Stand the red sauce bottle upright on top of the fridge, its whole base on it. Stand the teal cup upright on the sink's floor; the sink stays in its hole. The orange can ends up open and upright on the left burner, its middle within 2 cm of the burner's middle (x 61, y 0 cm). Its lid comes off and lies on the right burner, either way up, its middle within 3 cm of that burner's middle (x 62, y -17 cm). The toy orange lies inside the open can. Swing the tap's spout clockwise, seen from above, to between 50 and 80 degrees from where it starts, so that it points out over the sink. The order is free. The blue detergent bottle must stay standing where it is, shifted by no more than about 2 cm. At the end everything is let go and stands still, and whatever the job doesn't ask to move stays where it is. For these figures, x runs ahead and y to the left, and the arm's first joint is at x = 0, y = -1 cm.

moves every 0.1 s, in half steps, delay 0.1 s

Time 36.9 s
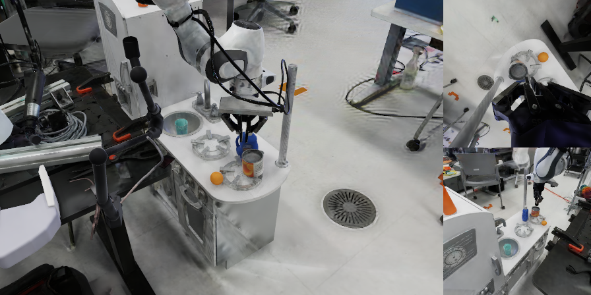C540 R516680476500600496401500512012e439534444

R539526490499492494500
R539526490499492494500
R537526488497492494500
R533522492497494494500
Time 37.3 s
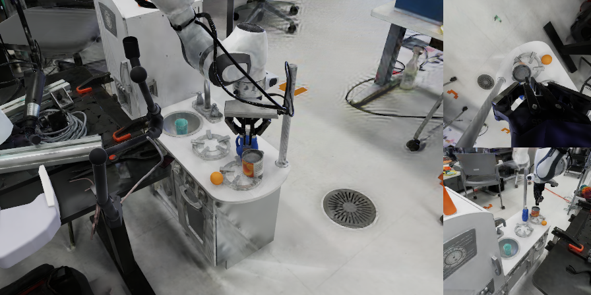C540 R519681474500600496400501508012e440536443

R528520495499496494500
R526518500
R524518500
R522518500
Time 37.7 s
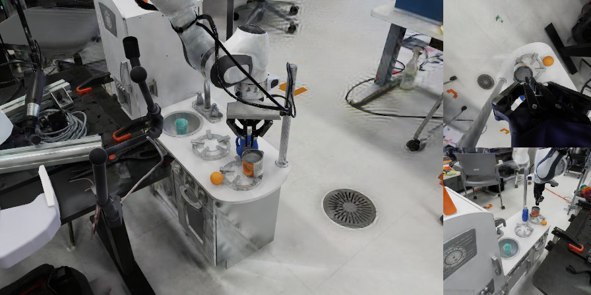C540 R519681474501600496400501507012e440537442

R522518500
R520516501
R514512502
R511508502
